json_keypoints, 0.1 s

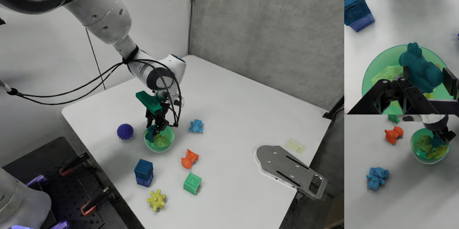R 501 25 118, -39 8 -92, 13 99 3, 51. Camera 191 -414 706, 52 52 -68, 71 -70 1
{"arm": {"points": [548.1, 15.3, 228.2, 496.2, -10.1, 117.2, 505.5, 60.6, 119.6]}}

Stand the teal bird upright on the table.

{"arm": {"points": [559.0, 45.9, 277.1, 508.7, 48.3, 167.1, 518.1, 77.4, 167.7]}}
